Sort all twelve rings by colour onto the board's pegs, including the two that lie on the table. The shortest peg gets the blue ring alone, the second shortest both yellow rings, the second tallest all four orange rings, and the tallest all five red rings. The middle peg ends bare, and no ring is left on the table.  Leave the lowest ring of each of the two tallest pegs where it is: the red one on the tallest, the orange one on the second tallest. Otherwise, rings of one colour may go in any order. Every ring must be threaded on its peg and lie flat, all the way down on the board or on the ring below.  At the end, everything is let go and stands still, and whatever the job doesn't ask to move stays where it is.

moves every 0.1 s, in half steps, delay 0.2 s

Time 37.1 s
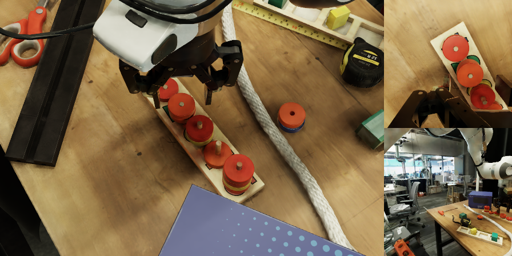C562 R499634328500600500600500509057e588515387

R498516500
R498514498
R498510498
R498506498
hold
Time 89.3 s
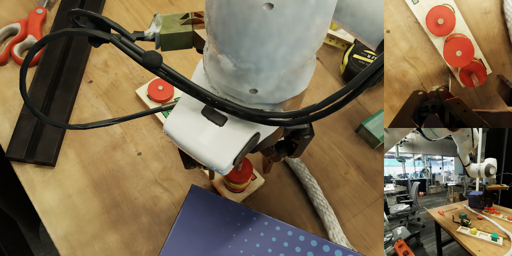C562 R516633303501600500599499512057e594517379

R506510506
R504506506
R504504506
R504502506
R504502506
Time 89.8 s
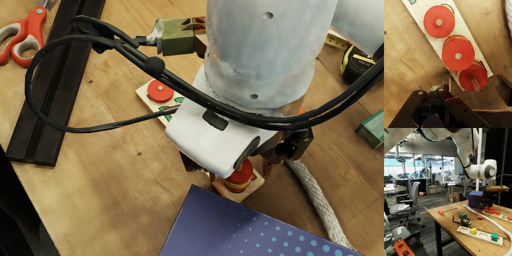C562 R517635303501600500599499512057e593517378

R504502506
R504498506
R504494506
R502492504
R502492504
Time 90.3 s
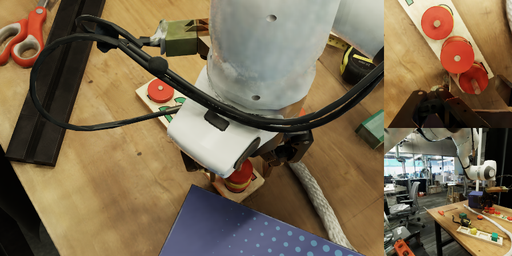C562 R517636304500600500600500510057e593517378

R502492504
R502496502
hold
hold
hold
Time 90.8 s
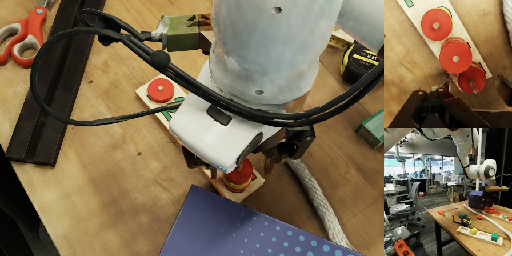C562 R517635304500600500600500510057e594516379

R500502500500500500460
R498502500500500500460
R498502500500500500460
R498500500500500500460
R498500498500498500463
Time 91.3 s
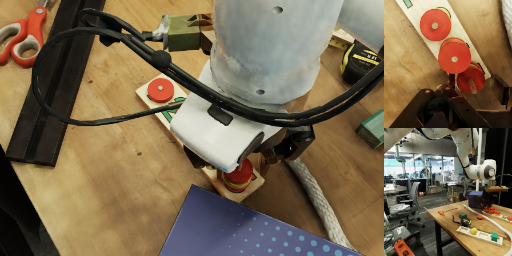C562 R517635304500600500600500510041e594516379

R498500498500498500465
R498500498500498500465
R500496498500500500465
R500490500
R500480500
R502470500
R504458502
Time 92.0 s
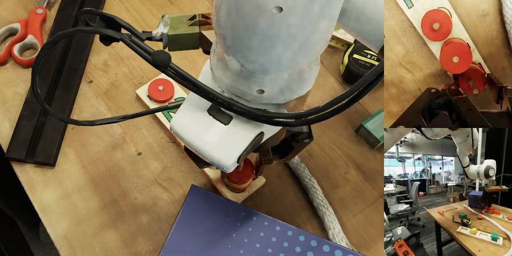C562 R517635304500600500600500510036e594516379

R508448504
R510444506
R510442508
R498452522
R485462536
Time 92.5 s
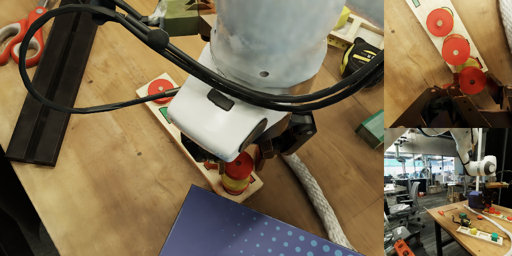C562 R516629303499600499599501510036e595513380

R467482555
R453496567
R461504559502496496490
R465512553502496496490
R471518543502494496490
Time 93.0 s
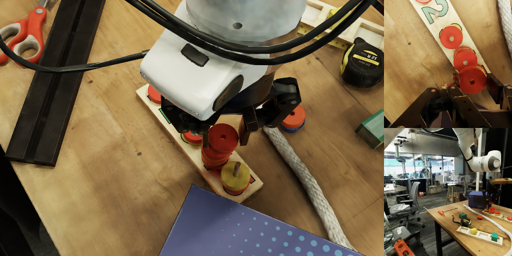C562 R510622310499600499600502508035e594510384

R475522536502494496490
R482522524502494498490
R488526516
R490528510
R490528508
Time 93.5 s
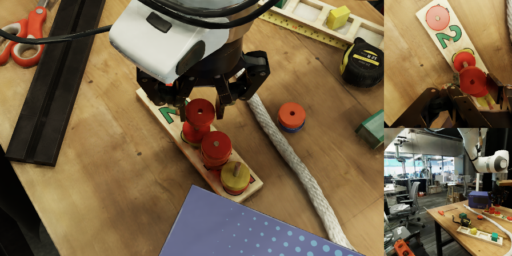C562 R505624318499600500600501508035e591511387

R490526506
R490526504
R492526502
R492524502
R494524500
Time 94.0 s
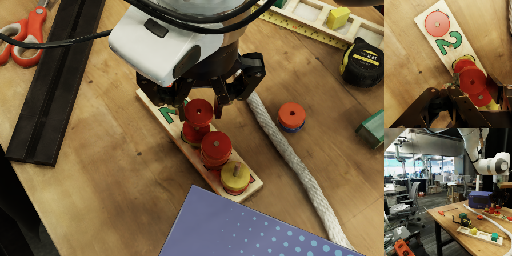C562 R505628320500600500600500508035e590512387

R494522500
R494518500
R494514500
R492512498
R492510498
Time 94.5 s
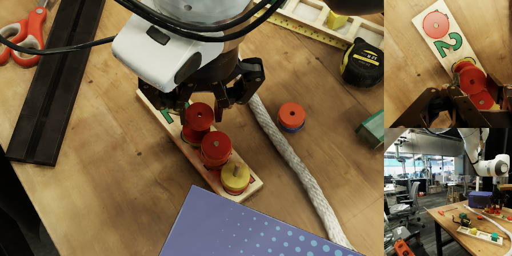C562 R505630320500600500600500508035e590513386

R492510498
R492510498
R492508500
R494506500
R494502498
R496500496
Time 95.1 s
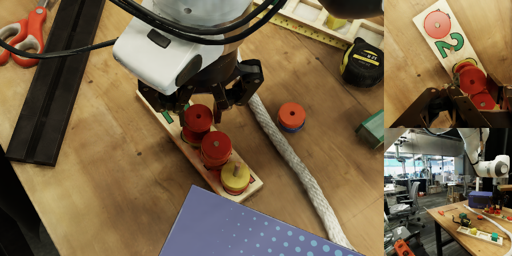C562 R505631320500600500599500510035e590514386

R498498496
R498498496
R500498496
hold
hold
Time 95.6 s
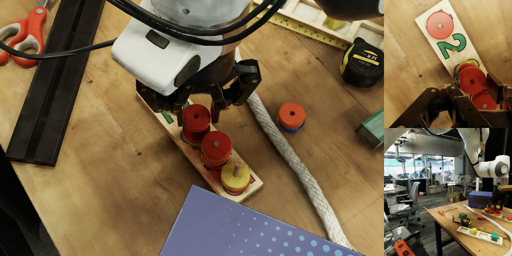C562 R504631320499600500599501511035e590514386

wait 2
R502504498
R502508494
R502508496
R502506496
hold
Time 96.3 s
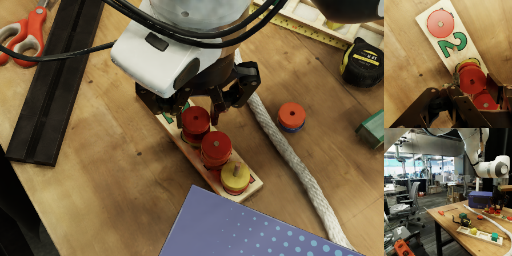C562 R504632320499600500599501511035e590514386

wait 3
R500502500
R502504500498502502490
R502510502
R502512502
R504514502
R504512502
R506510502
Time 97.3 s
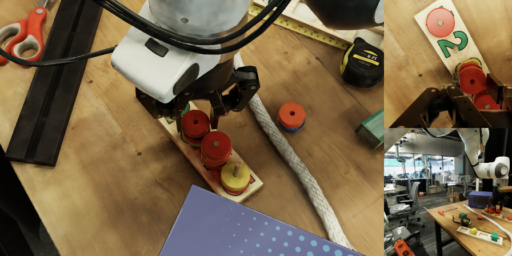C562 R504633319499600500599501511035e589515385

R506506504500500498490
R506504504
R506502502
R504502502
R504500502
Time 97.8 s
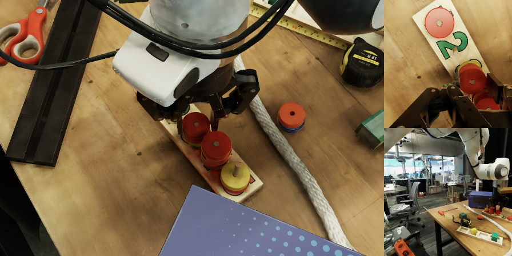C562 R504635319500600500599500510035e589516385

R504500502
R504500502
R504500502
R504500502
R504500502
R504500502
R504500502
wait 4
R502498502500500500522
R502498502500500500522
R502492502500500500522
R502486500500500500515
R500472500500500500508
R500462500
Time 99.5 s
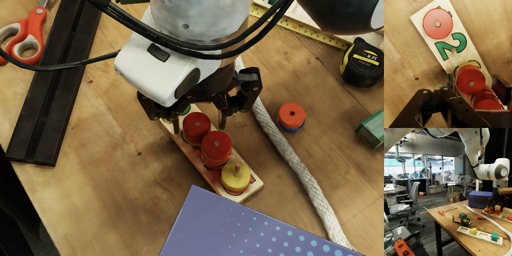C562 R505635320500600500599500510053e589516385

R504444488
R510430476
R523432452
R531440435
R533454429
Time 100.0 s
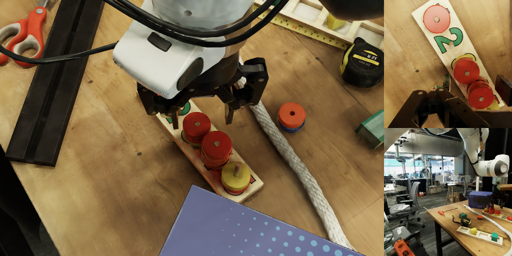C562 R506629318501600500599499511057e590514386

R535482423502506504500
R535504423502506504500
R521512442502506504500
R509534462502506504500
R496546480502506504500
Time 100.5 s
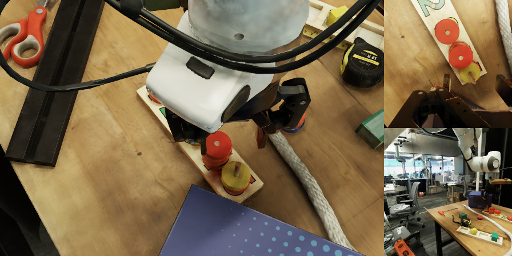C562 R515623306502600499599498513057e594512383

R488548488502506504500
R484548488502506506500
R482542488500506508500
R482536486500506508500
R482528488500506508500
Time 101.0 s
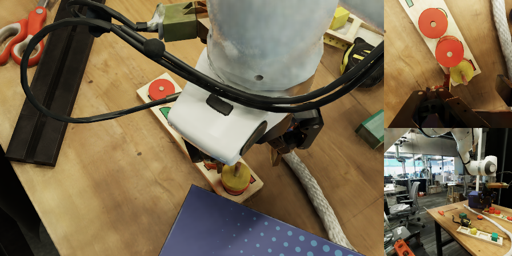C562 R518630304504600500599496513057e594514380

R482524488500506508500
R482522488500504508500
R482524490500504508500
R482524490500504508500
R482522492500504508500
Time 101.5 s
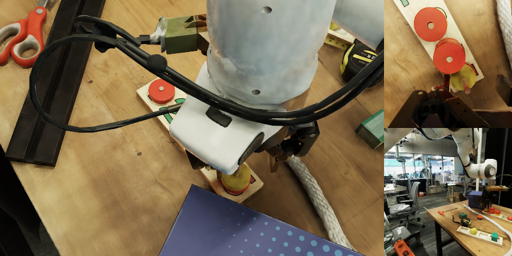C562 R519634304504600500599496512057e593516380

R482516490500504508500
R482512490500504508500
R482510490500504508500
R482510490500504508500
R482510490500504508500
R482510490500504508500
R484508492500504508500
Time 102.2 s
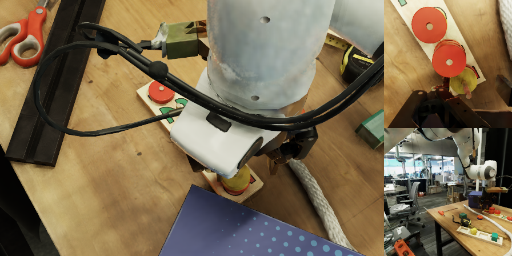C562 R519636304504600500599496512057e593518379

R488506494502502506500
R490500496
R492496498
R494496500
R498496504
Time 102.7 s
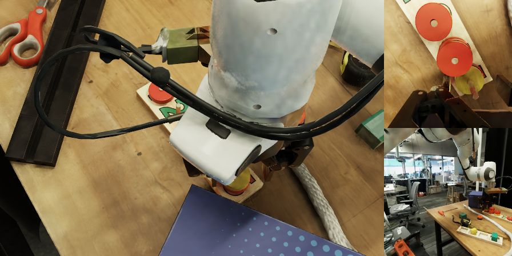C562 R517638303500600500599500510057e593519378

R500498504
R502500504
R504500504
R504500502
R504500502
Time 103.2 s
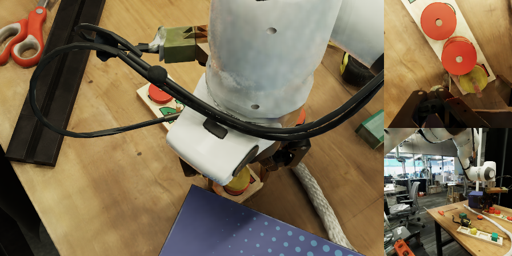C562 R516638303500600500599500510057e593519378

R504500502
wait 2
R502498500500500500460
R502498500500500500460
R500498500500500500460
R500498500500500500460
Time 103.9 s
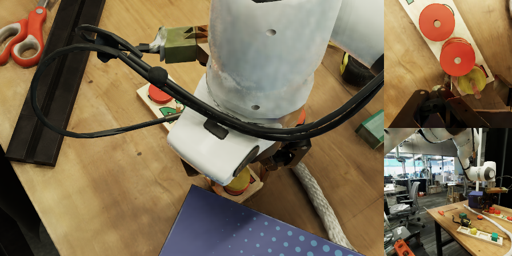C562 R517638303500600501599500510054e593519378

R500498500500500500463
R500500500500500500465
R500500500500500500465
R502494502500500500465
R502488502
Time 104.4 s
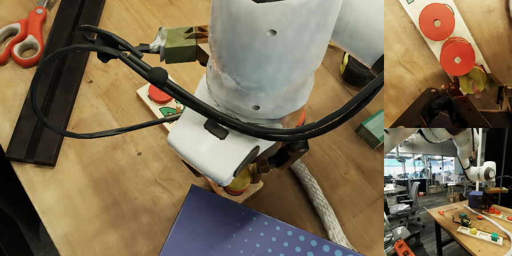C562 R517638303500600501599500510036e593519378

R504478504
R508466506
R508452508
R510442508
R510436508
R512434508
R506440516
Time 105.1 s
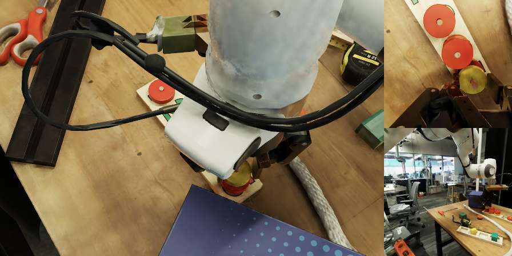C562 R516632303500600501599500510036e594517379

R500444524
R481462546
R463478567
R465492563
R461506569
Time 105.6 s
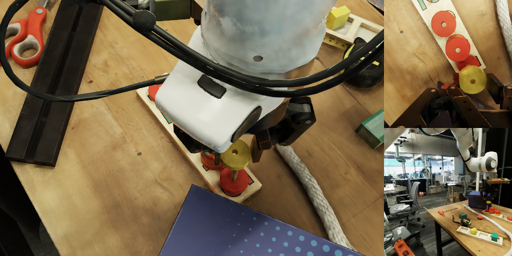C562 R514622304499600501600501509036e595512381

R459514569
R455520569
R453526567
R457532557
R463534545496496500490
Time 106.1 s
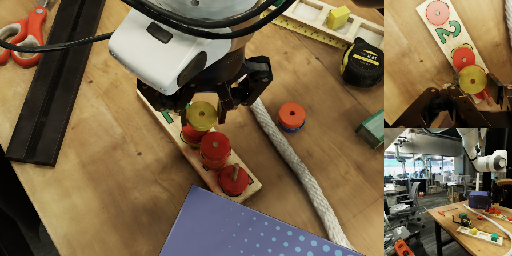C562 R504623317500600502600500508036e591512386

R474528526494496500490
R478528516494496500490
R482526508494496502490
R482526504494496502490
R484524502494496502490
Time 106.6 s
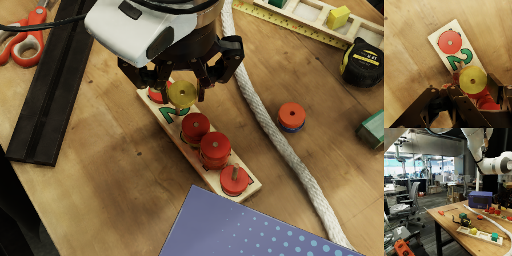C562 R499628326501600503600499508036e588514388

R486524502494496502490
R488524500494496502490
R490524498494496502490
R492522496494496502490
R494522494494496502490
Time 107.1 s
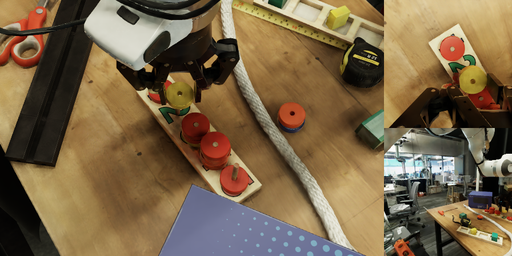C562 R499631328501600503600499509036e587515388

R492516494494496502490
R492512494494496502490
R492508494494496502490
R492506494494496502490
R492506494494496502490
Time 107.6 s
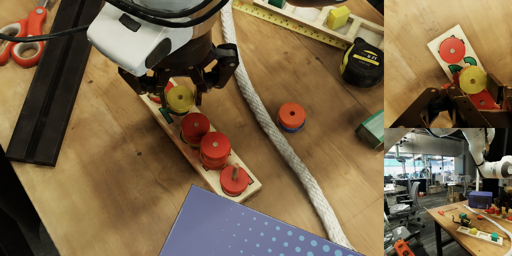C562 R499633328501600503600498509036e587516388

R494506496494498502490
R498506496
R500504498
R504502498
R506500500
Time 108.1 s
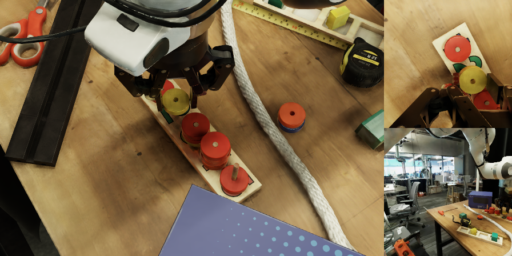C562 R497634327500600501599500510036e586517388

R506498500
R506498500
R504496500
R504496500
R502496502
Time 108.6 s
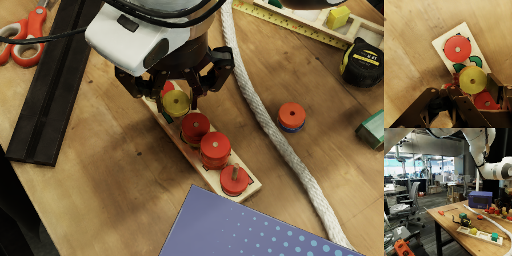C562 R497635327500600500599500510036e586517388

R502496502
R502496502
R502496502
R502496502
R502496502
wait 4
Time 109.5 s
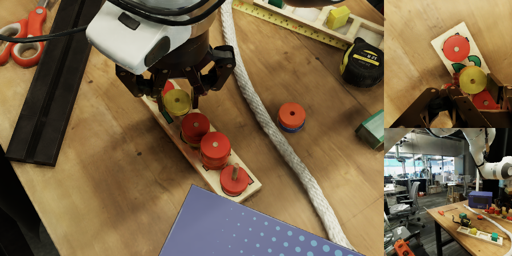C562 R498634327500600500599500510036e586517389

hold
R498504498
R498508498
R498508498
R498508498
R496508498
R496506498
R496506496
R496506496
R496506498
R496506498
R496504498
R496502498
R496502498
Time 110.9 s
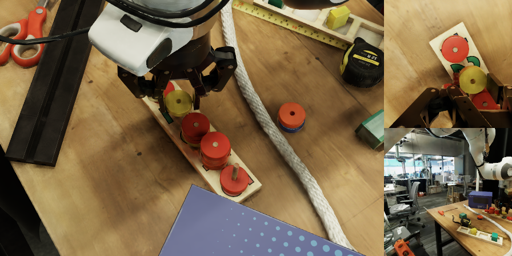C562 R498635327500600500599500510036e586517388

R496500498
R496500498
R496502498
hold
hold
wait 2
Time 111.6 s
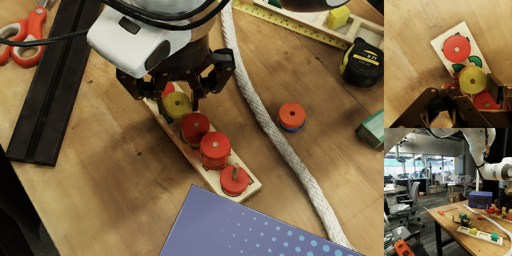C562 R498635327500600500599500510036e586517388

R500496500
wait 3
R504498502
R504498502
R504498502
R504500502
R504502502
R504504502
R504504502
R504510502
R504514504500500502490
R506520504
R506524504
R504524502
R504524502
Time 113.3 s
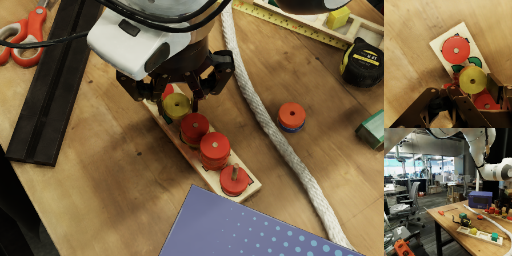C562 R498636327500600500599500510036e586518388

R502522502
R502516502
R502512502500500500490
R502508502
R502506502
